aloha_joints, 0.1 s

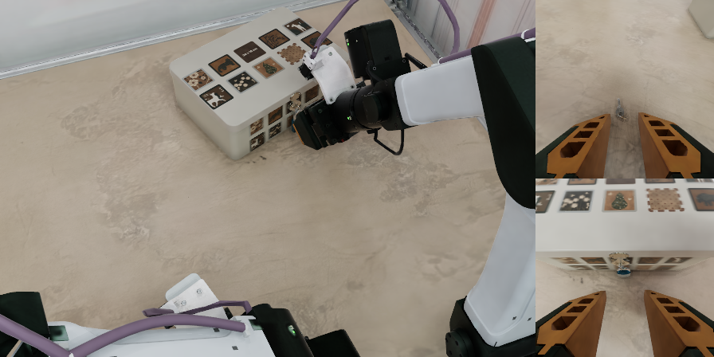R joints 0 97 49 0 -14 -14, 421 -273 55, 65 23 -72, 33 -94 -1, 44. L joints -85 121 78 -62 -47 -112, 156 -7 37, 71 26 -65, 36 -93 3, 31. Camera -120 -12 697, 57 -19 -80, -33 -94 -1
[-1.475, 2.105, 1.354, -1.085, -0.823, -1.955, 0.34, -0.006, 1.698, 0.856, 0.000, -0.250, -0.251, 0.47]

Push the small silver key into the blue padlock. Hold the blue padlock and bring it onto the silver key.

[-1.476, 2.103, 1.348, -1.099, -0.829, -1.946, 0.32, -0.003, 1.698, 0.855, -0.003, -0.246, -0.249, 0.47]
